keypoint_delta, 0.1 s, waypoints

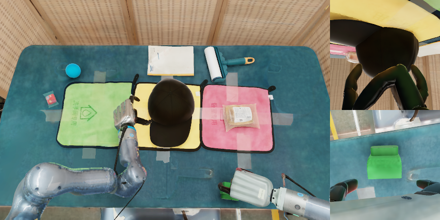R 229 748 40, 0 100 0, -99 0 17, 87, tips -17 82 130, -25 154 137, -35 86 99, -47 84 79, -64 80 73. L -84 759 304, 78 47 42, -48 0 88, 88, tips 35 79 127, 49 153 130, 46 83 83, 57 81 65, 70 83 52. Camera 851, -1 93 38, 100 1 0

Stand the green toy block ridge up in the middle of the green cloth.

R501500500507500499491500503t500500500i500499500 L498499500495500507503500495t500501500i500499500
